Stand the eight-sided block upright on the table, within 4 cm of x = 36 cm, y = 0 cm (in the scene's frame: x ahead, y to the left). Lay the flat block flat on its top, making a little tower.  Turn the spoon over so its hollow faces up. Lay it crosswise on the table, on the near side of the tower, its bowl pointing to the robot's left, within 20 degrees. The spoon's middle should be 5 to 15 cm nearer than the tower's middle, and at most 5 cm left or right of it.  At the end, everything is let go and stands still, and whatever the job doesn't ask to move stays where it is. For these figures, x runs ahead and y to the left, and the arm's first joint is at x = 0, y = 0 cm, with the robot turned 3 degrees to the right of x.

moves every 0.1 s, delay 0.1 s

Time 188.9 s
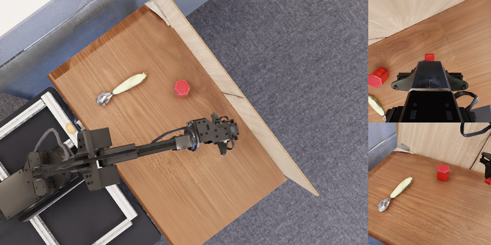C587 R517748260500600500475500597016

R465490554501486500490
R468496549501488500490
R472498543501490498490
R477502536501491498490
R480505530501492500490
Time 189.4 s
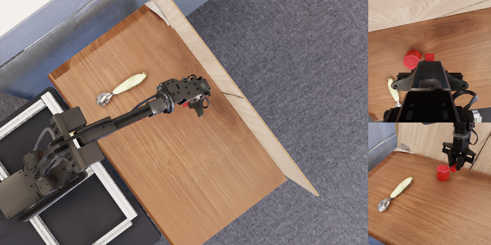C587 R502748281498600498456501590016

R488508520501495499490
R493512512500497500490
R496509506
R498506503
R500501503
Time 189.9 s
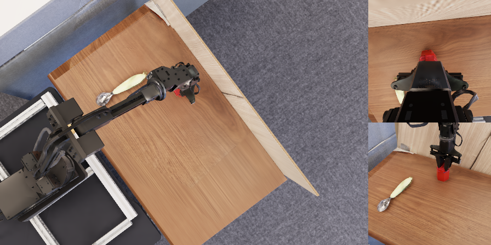C587 R498752287500600499449501586016

R500499503
R500499502501500499518
R500499502501500499518
R500498502501500500514
R499498503
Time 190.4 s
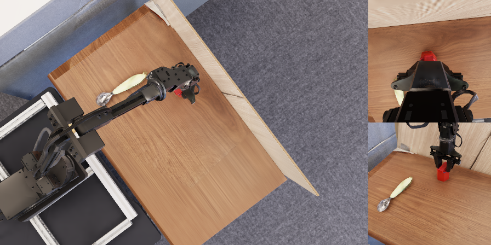C587 R498753288501600499449501586031

R499499502
R500499502
hold
hold
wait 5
R500489500499500500511
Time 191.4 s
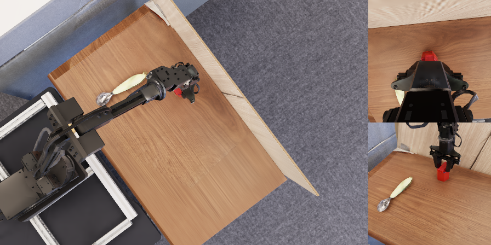C587 R498753288500600499449501586033

R499479499499500501511
R491472501496500507506
R485466505493500512500
R470479509490500516500
R457495511488500518500
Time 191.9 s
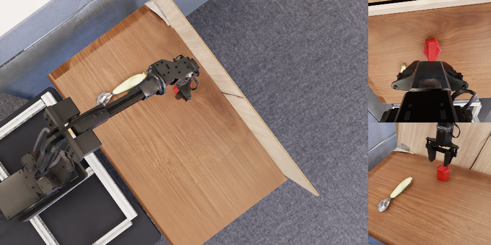C587 R492745288484598490450501587043

R451510512487499521500
R453519512487498522500
R461526508487498520500
R470527506489499517500
R483520503493500511500
